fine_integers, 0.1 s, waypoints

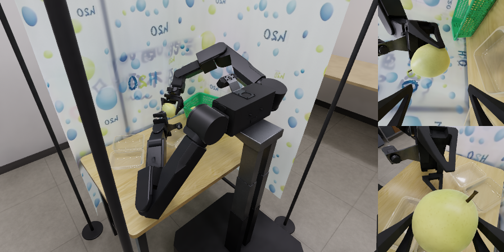R 415 83 218, -40 70 -59, 86 51 0, 78. L 379 146 207, 72 -68 -8, -18 -8 -98, 92. Camera -484 703 864, 63 -53 -56, -65 -76 0
41505,8320,21755,-11250,-19671,-5757,7819,37880,14565,20713,-9773,17974,-17890,9174

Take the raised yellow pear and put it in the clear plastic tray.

41543,8273,21776,-11270,-19684,-5749,7060,37269,14105,21386,-8310,18345,-17632,9290
